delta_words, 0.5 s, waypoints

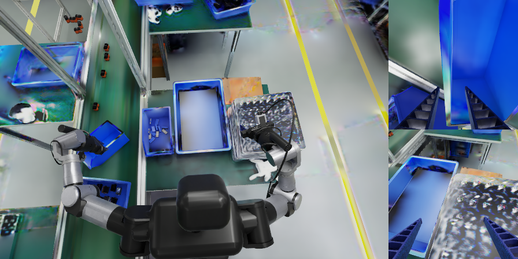R 293 962 388, -27 58 77, 94 1 33, 103. L -527 1127 301, 12 99 12, -73 0 68, 44. Camera 1278, 0 94 34, 100 0 0

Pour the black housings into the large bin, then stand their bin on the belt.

L right 1 up 33 tipaway 0 open 1
